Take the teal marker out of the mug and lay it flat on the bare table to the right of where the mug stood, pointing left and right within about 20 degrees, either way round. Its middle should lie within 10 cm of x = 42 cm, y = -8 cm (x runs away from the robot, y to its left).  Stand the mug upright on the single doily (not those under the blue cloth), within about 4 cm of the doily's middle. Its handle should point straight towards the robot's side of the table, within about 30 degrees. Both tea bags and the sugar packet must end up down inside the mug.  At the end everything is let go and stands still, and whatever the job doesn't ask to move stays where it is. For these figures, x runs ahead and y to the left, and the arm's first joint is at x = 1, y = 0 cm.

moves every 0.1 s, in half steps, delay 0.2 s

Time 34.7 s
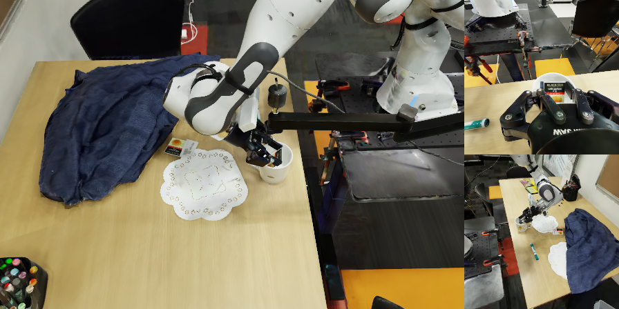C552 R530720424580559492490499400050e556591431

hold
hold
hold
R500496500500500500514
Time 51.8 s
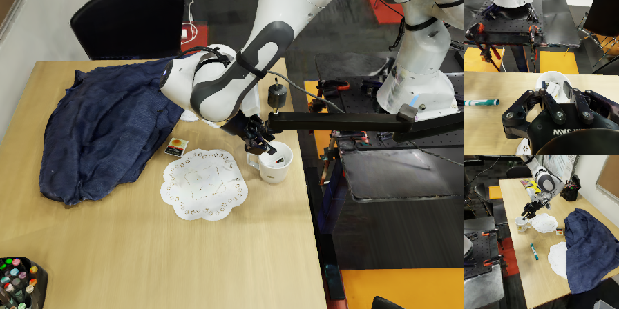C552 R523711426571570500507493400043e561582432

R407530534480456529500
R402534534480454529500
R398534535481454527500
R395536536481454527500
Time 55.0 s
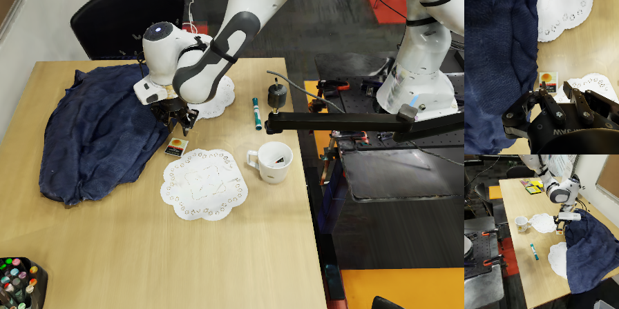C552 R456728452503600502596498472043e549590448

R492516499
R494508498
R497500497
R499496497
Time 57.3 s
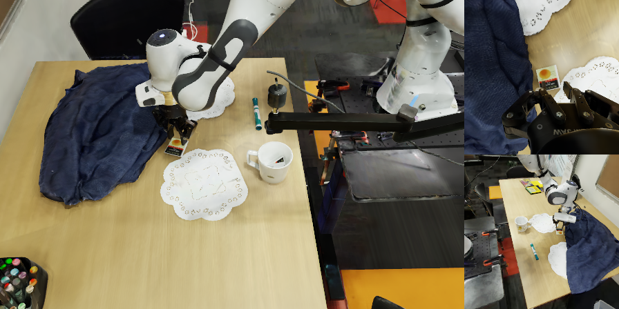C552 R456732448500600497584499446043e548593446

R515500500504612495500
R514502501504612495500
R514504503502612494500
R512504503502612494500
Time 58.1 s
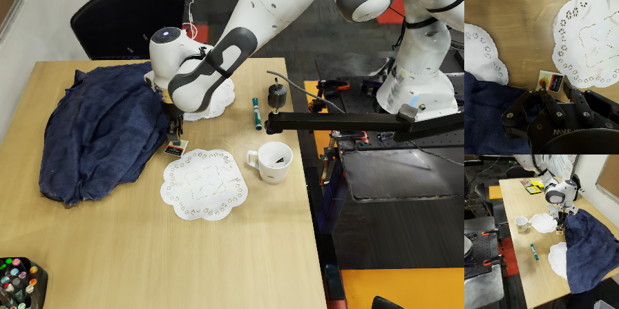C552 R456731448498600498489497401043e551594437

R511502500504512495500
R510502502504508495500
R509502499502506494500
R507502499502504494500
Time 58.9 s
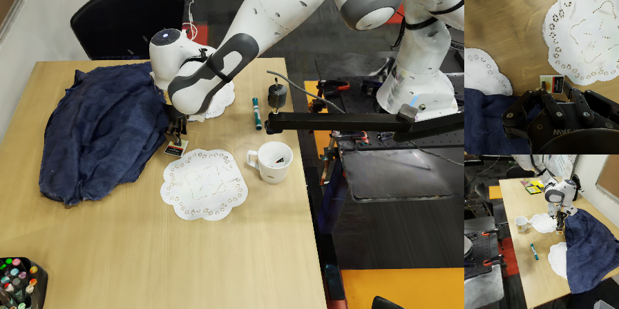C552 R458731448500600500474500403043e552595433

R496500500
hold
hold
hold
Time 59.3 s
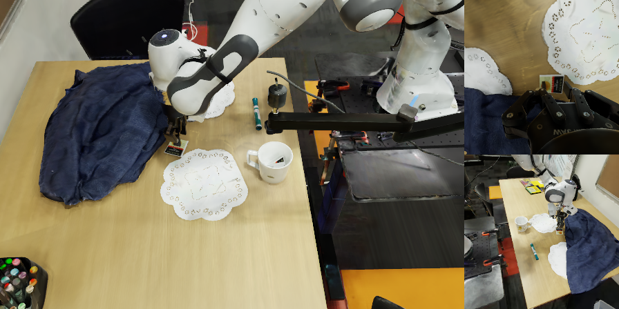C552 R457731448500600500474500403043e552596433

hold
hold
R504518501499500502533
R506534500497500501533
R507544499497500501531
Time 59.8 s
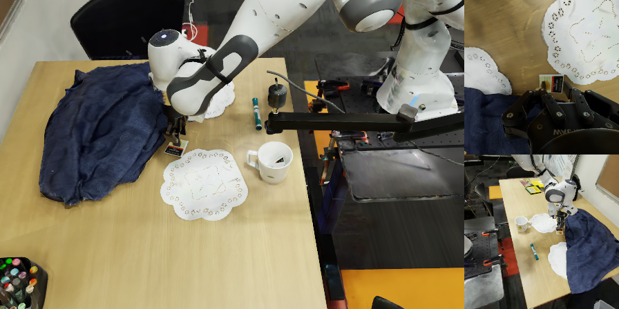C552 R457731448500600500474500403044e552596433

R503546497497500503522
R497540497496500505513
R493532497498500506500
R490526498497498507500
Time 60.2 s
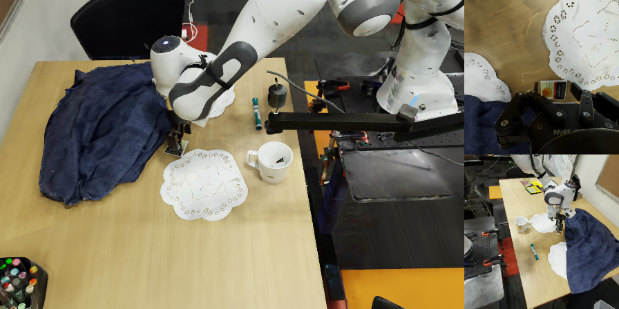C552 R460737448502600500473500404074e551599433

R490524498497498507500
R490524498497498507500
R490524498497498507500
R490518498497498507500
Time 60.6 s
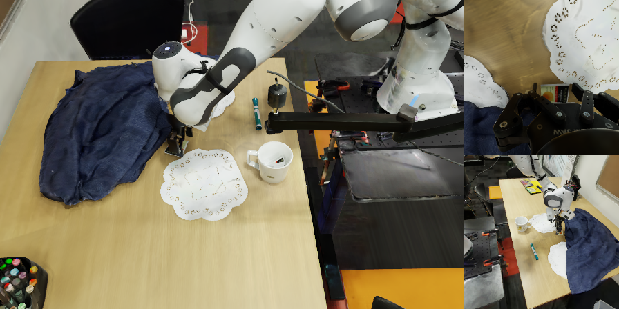C552 R461740448503600499472500404076e550601433

R488512497497496507500
R488508497497496507500
R488504497497496507500
R487504499497496507500
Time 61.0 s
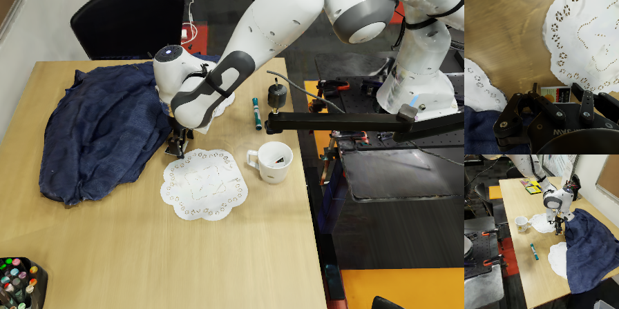C552 R461743448503600499472500404076e550602433

R487504499497496507500
R492504499498498506500
hold
hold
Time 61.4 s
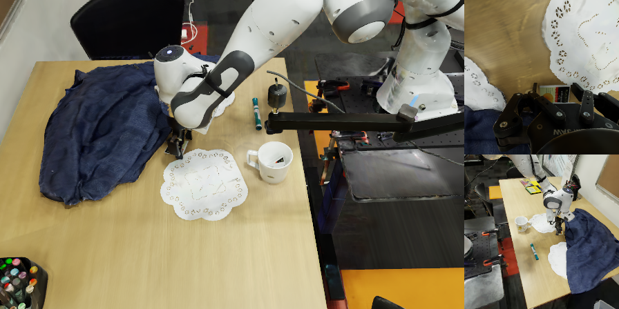C552 R460743448501600499473499404076e549603433

hold
hold
hold
hold
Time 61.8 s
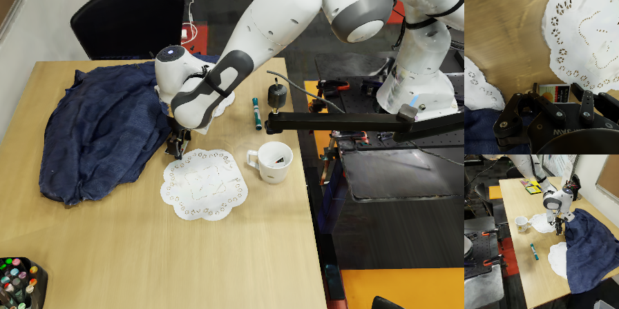C552 R459743448499600498473498404076e549603434

R504498501
R504498501
R504498501
R504498501
R504498501500500500460
R504498501500500500460
R504498501500500500460
R507502499501500498460
R507502499501500498460
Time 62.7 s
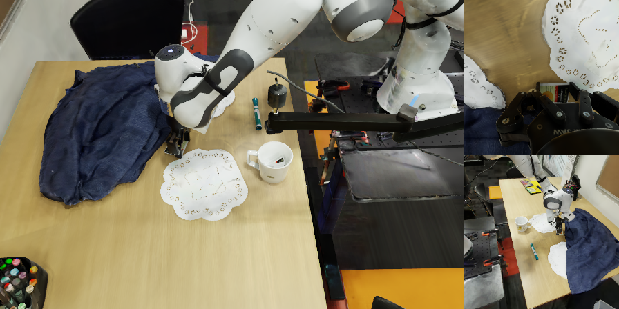C552 R458743448499600498473498404065e549602434

R507502499501500498460
R507502499
R507502499
R507502499
R507502499
R507502499
R507502499
R504502500
R504502500
R504502501
R504502501
R504502501
R504502500
R504502501
R504502501
R504502501
R504502501
R504494500
R506488500
R521446496499498487490
R535404493495496474490
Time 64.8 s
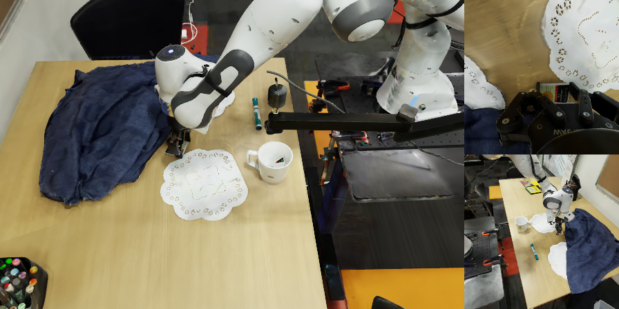C552 R459743448499600498473498404065e550602434

R553372485493494463490
R563350482493494458490
R570366481494494461490
R575392480496496466490
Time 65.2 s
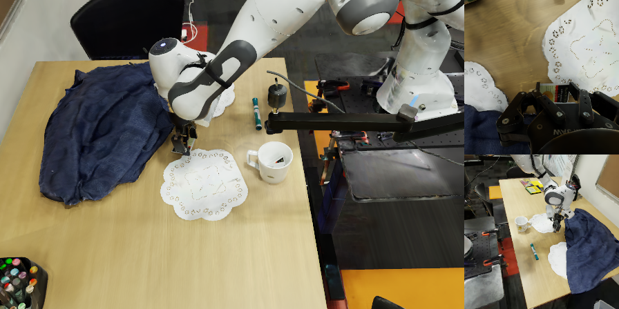C552 R466735445513599496476499403065e551597434

R576418483497496469490
R578434482498496471490
R578440484500496472490
R575438485500496472490
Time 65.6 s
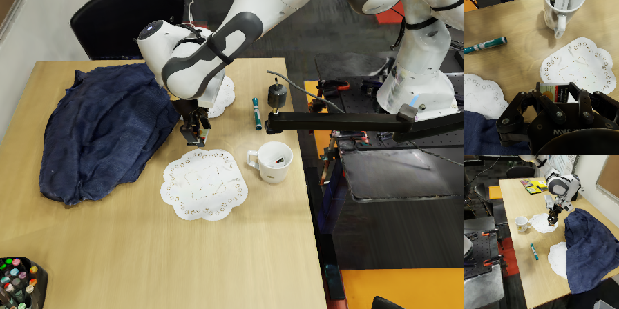C552 R477722441530595492479498402065e555589436

R574436482500496472490
R573434484500496474490
R571434483500496474490
R572434481500496474490
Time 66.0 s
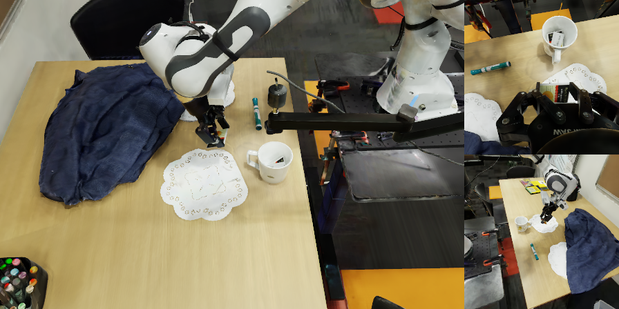C552 R493716436547588491483499402065e557585435

R572434481500496474490
R570434481500496474490
R572436481500496474490
R573440480500496474490
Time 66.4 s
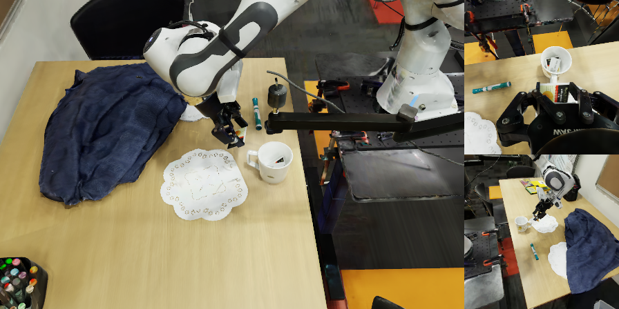C552 R506709431561579490486499401065e560582435

R572442481500496474490
R572456481501496475490
R575470480501496477490
R575480480501496477490
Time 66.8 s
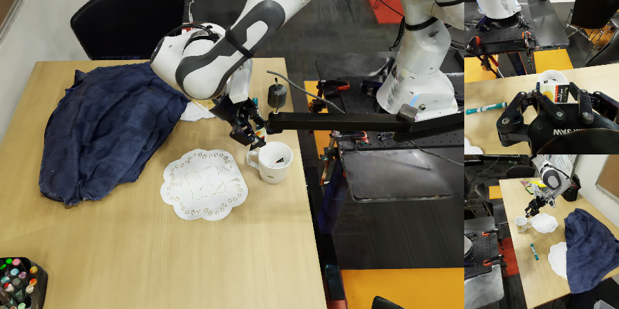C552 R520703427573568490489498401065e561580434

R547510491503498486490
R516530498505500493490
R491530505
R476540506
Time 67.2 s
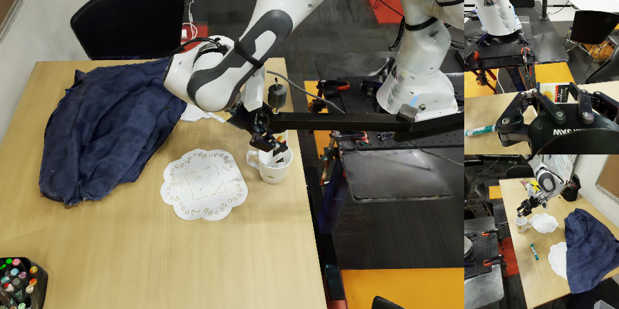C552 R532703423580559491491498400065e562580433

R468542504502502505490
R463544500501502507490
R460540499499502508490
R456530497499504508490
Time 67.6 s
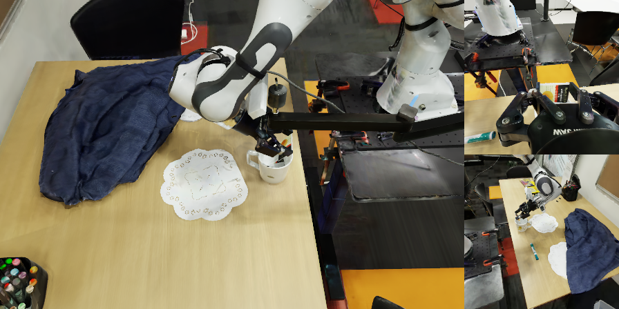C552 R536708424582556493492500400065e561582432

R454526497499504508490
R454524497497504507490
R454524497497504507490
R454526497497502507490
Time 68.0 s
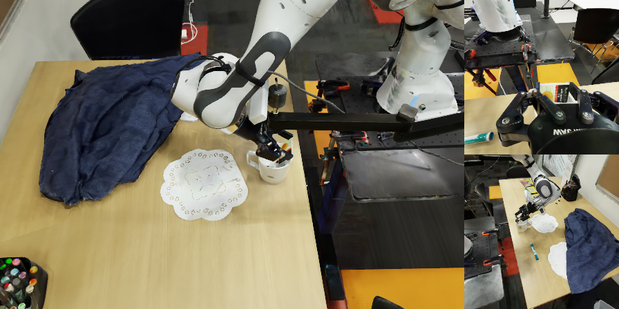C552 R537712424582556494492501400065e560585431

R456528497499502508490
R457524496499502508490
R457518496499504508490
R457512496497504507490
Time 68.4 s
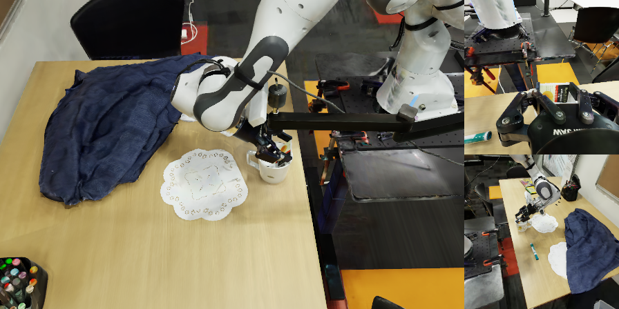C552 R536715424582556493492500400065e559587431

R456510497498504506490
R456510497498502506490
R456508497500502506490
R462508498500502506490
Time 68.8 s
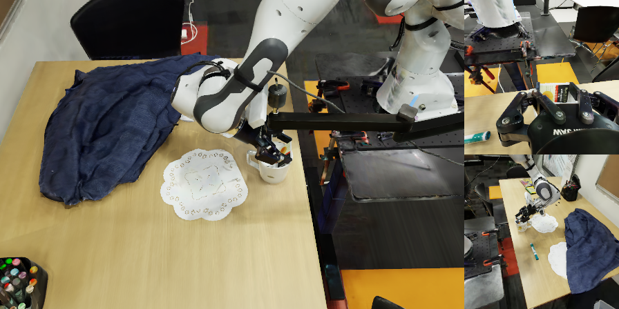C552 R536716424582557493492500400065e558587430

R475504497
R488502497
R497502497
hold
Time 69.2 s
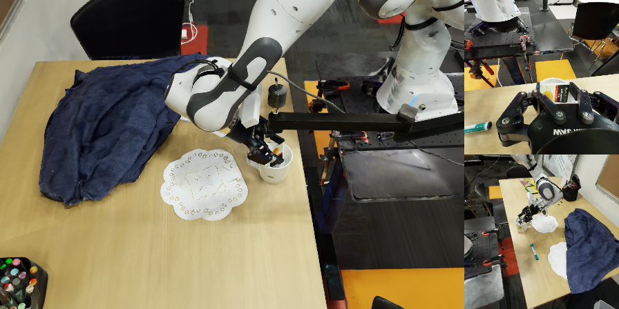C552 R531717424580559492491499400065e557589431

hold
hold
hold
hold
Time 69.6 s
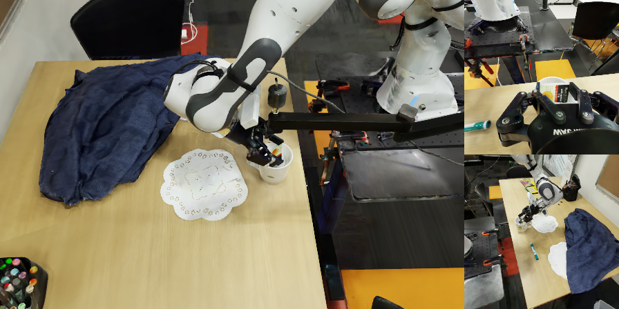C552 R531717424580559492491499400065e557589431

hold
hold
hold
hold
R502496501500500500514
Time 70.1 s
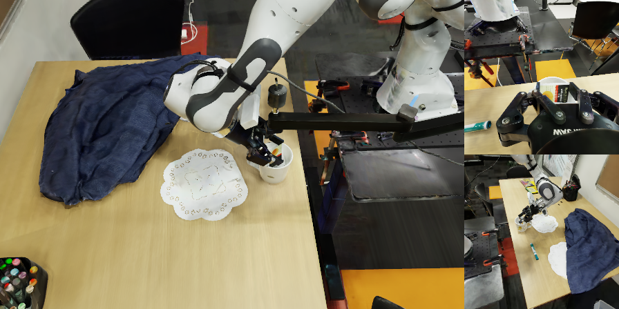C552 R531717424580559492491500400065e557589431

R502496501500500500507
R497482501503502514507
R492468503507502531500
R492456499509502542500
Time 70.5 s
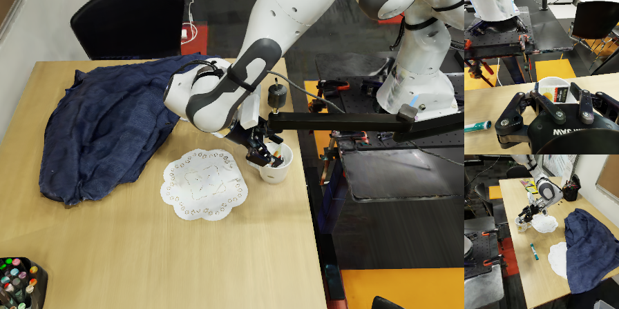C552 R530717424580559492490500400071e558588431

R500442496511502548500
R508444490510502549500
R514452491510502549500
R518464492513500548500
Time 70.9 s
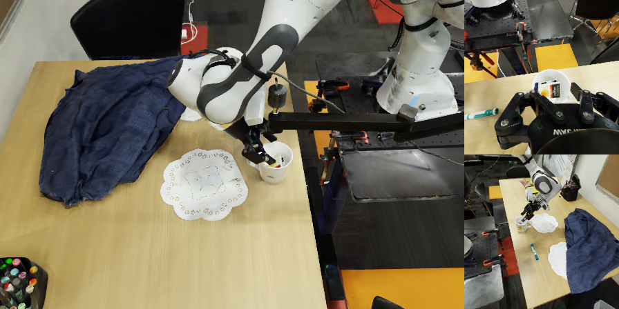C552 R525715423566575495489503401071e565580430

R519474495513500548500
R516482491513500548500
R515488489513498548500
R515492489513498544500
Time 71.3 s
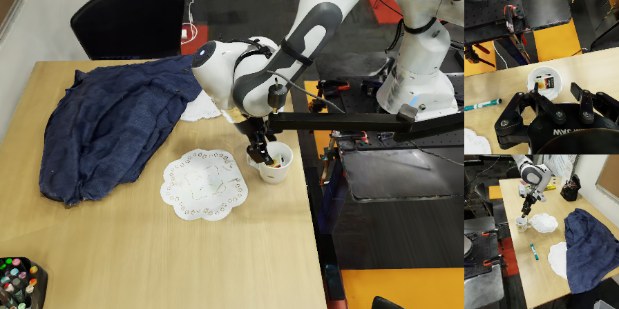C552 R523712419544590498485506401071e578567431

R515494489510498539500
R512494492509498532500
R511492500506496522500
R507492503505496519500
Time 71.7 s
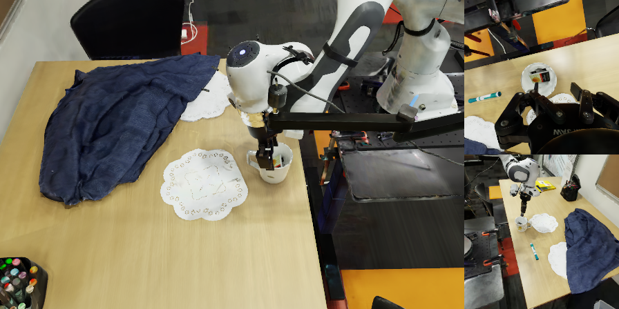C552 R522712415524597503482508402071e587562431

R504492501505496519500
R503494497506496522500
R505496493508496523500
R508494497506496517500
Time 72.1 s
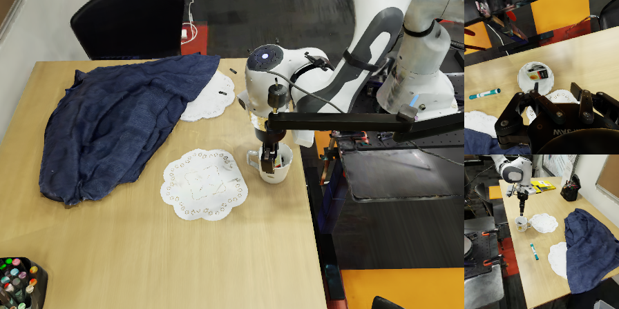C552 R522713413510599507480509402071e591560430

R508492501503496510500
R508492507
R504490512
R502490512
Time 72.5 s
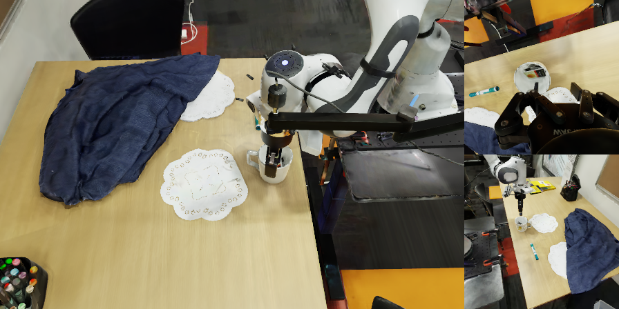C552 R522714411502600509479509403071e594560428

R503490508
R507490505
R506492502
R506494500
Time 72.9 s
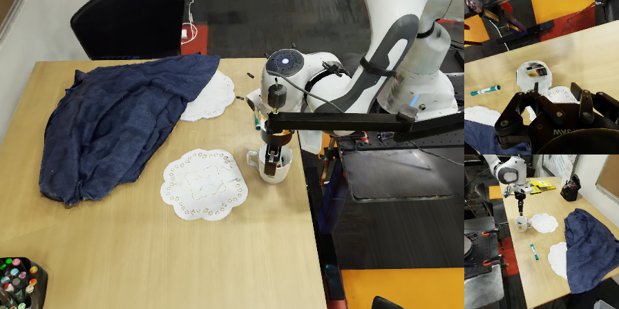C552 R522713413501600509479509403071e594560429

hold
hold
hold
R497502501
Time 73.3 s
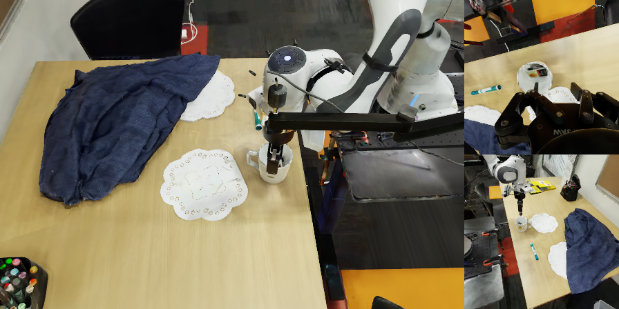C552 R523712413501600509481509402071e595559430

R497502501
R497502501
R497502501
R497502501
R497502501
R497502501
R499522502503496499460
R499538504503494499460
R500550504502492501461
R499546504500494500470
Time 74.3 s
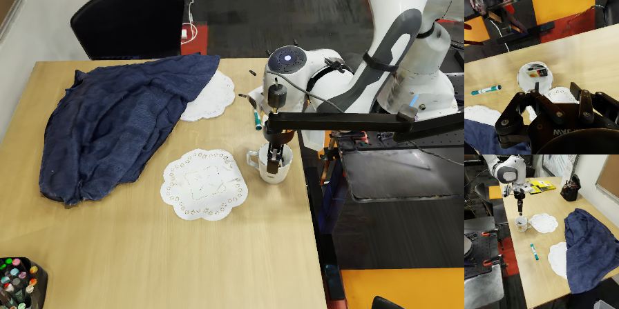C552 R523712413501600509481509402070e595559430

R497544503498496499480
R497540501498496499489
R496536499
R495534496
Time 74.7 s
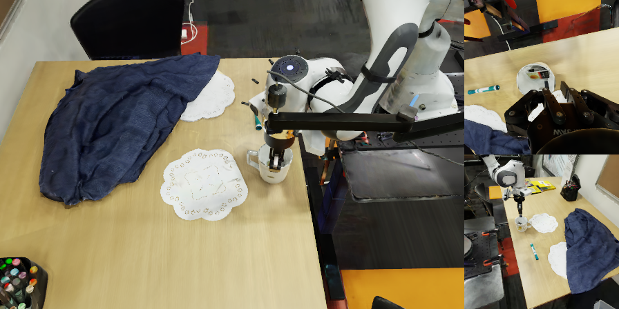C552 R524718414500599511485511402031e593562427

R495532496497498497500
R493532495
R491532494
R490528492496498499500
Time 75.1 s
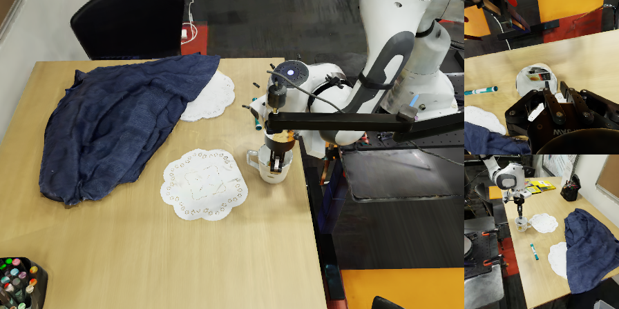C552 R524721415500599511487511401030e591563425

R490524492
R493518491
R493514491
R493512491
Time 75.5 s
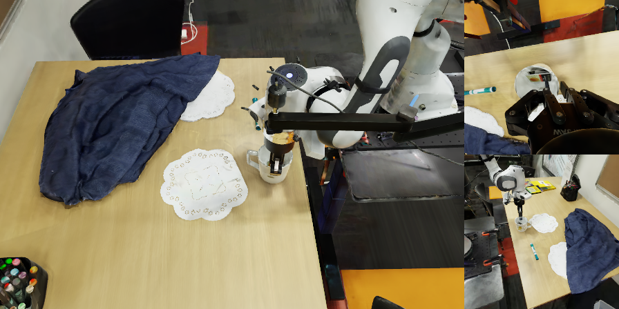C552 R524723415500599511488511401030e590565424

R493512491
R492512493
R495510496
R496506499
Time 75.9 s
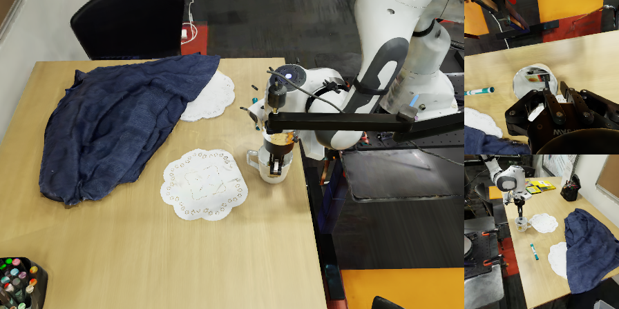C552 R524724415501600510489510401030e589565424

hold
hold
hold
hold
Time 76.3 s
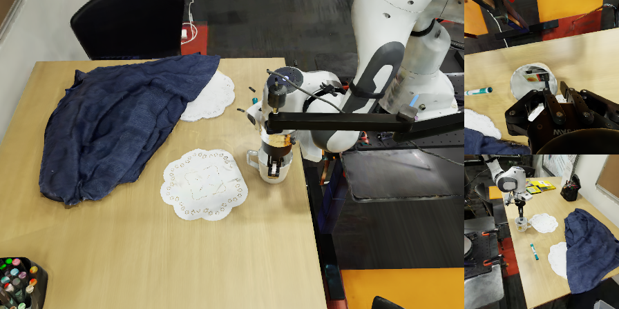C552 R523725414501600509488509401030e588566423

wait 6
R503498499500502500470
R503498499500502500470
R503498499500502500472
R503498499500500500482
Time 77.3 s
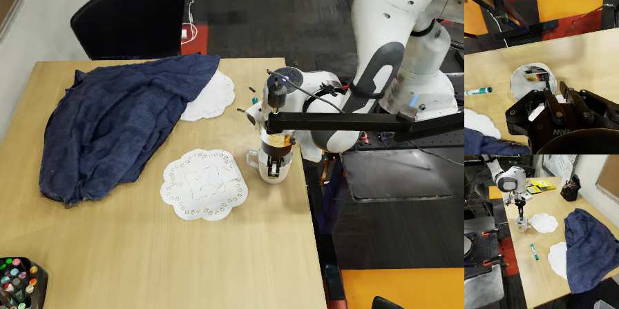C552 R523725414501600509488509401023e588567423

R503498499500500500491
R504500501500500500494
R504500501500500500494
R504500501500500500494
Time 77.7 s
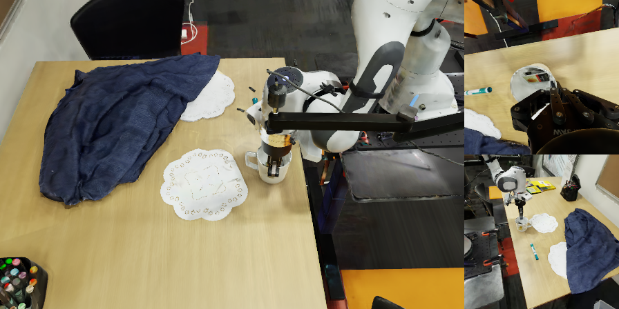C552 R523725414501600509488509401006e588566423

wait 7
R497472503500514500494
R491444505500526500494
R474438516500540500495
R464438520499548497495
R451452530499552497495
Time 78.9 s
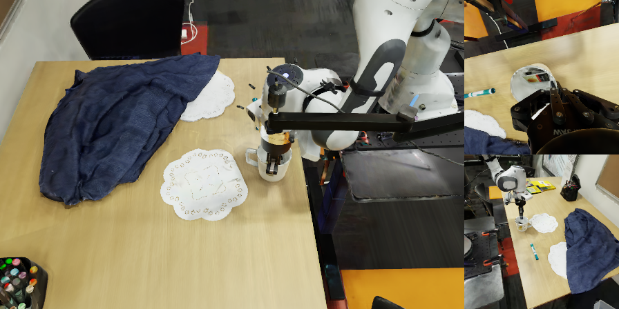C552 R522723415501600510481510402006e589565424

R443464535501554496495
R435474534501554498495
R431482533501554498495
R426490533501556498495
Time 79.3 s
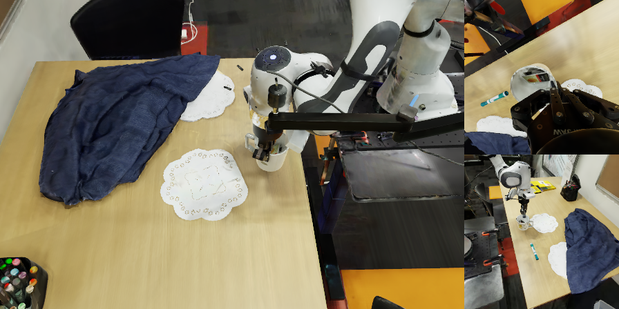C552 R517717420503600509457509410006e590563427

R425496537501556496495
R423498536503556497495
R423500536503556497495
R425500532503556497495
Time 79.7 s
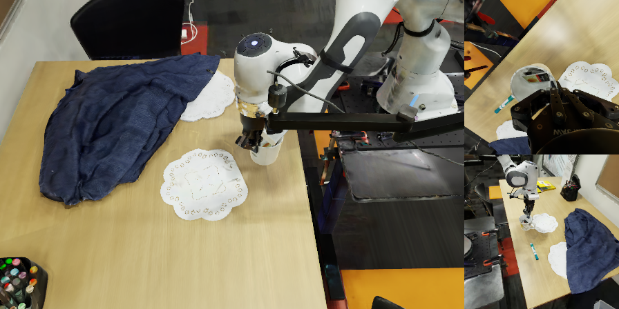C552 R510715426505600506433508426006e587564427

R425502530503554499495
R426500529503554499495
R428500529503554497495
R429500526503556497495
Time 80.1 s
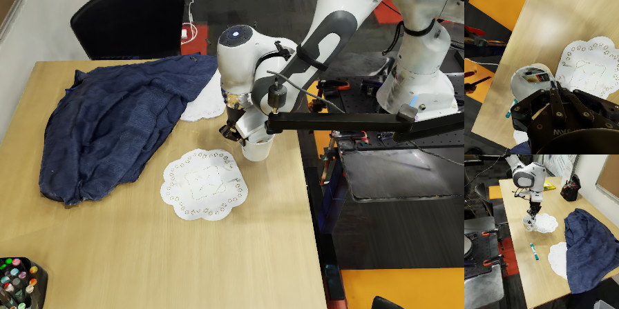C552 R503715432507600504415508447006e583567426

R430500524501556496495
R433500523501556496495
R435500522501554496495
R437500518503554497495
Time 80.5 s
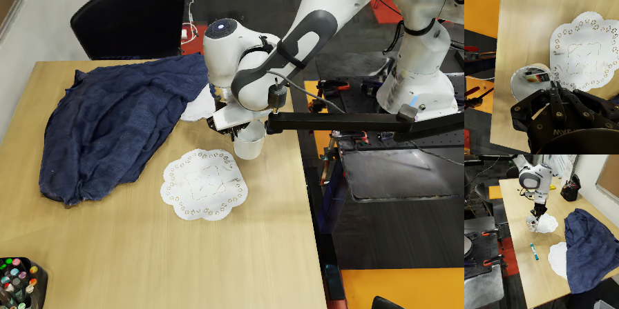C552 R496715436508600502404508473006e579570425

R438500514503554497495
R441500509503556497495
R443500507501556496495
R445500504501556496495
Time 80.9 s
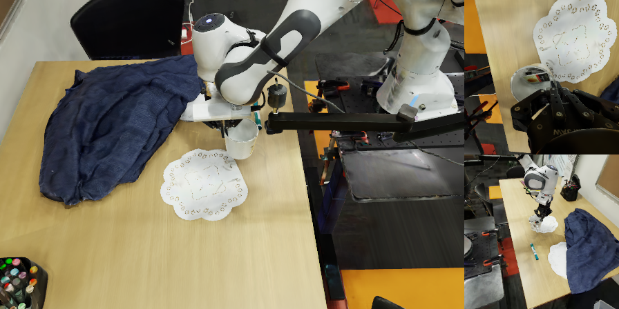C552 R491715439508600500400508497006e576573424

R447500503501554496495
R449498499501554496495
R450498495501554496495
R452498491501554496495
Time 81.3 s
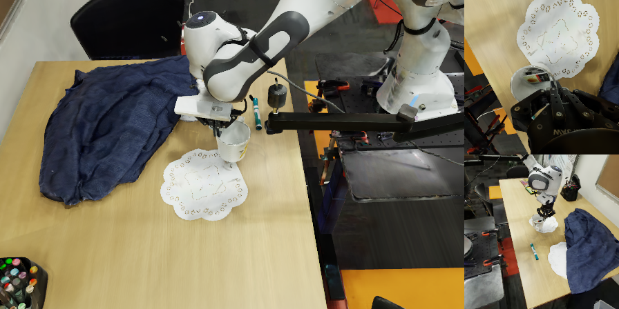C552 R486715439508600497405508529006e573577423

R453498488501554496495
R455500484501554496495
R458500481501556496495
R460500477501556496495
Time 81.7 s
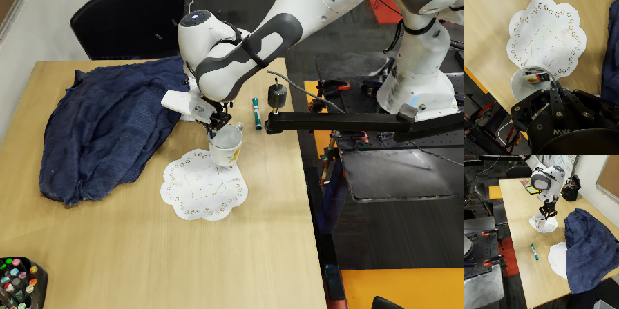C552 R482715438507600495414508551006e572579422

R460498476501554496495
R462498472501554496495
R463498468501554496495
R467502465503554497495
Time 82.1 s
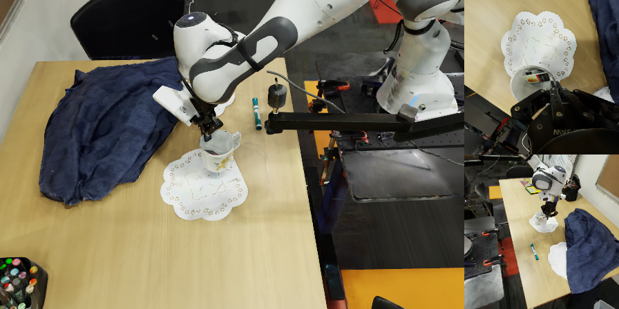C552 R479716435505600492432509573006e571582421

R467506463503554497495
R473518472503542497495
R477528482503528497495
R480530492503518497495
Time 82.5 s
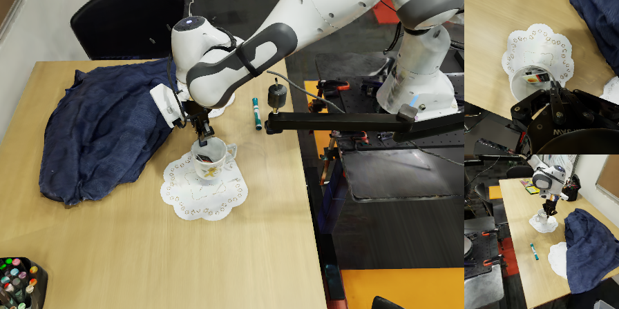C552 R476716430503599491458510590006e571584418

R481530494503512499495
R480526492501510498495
R478522489500508500495
R478520489500508500495
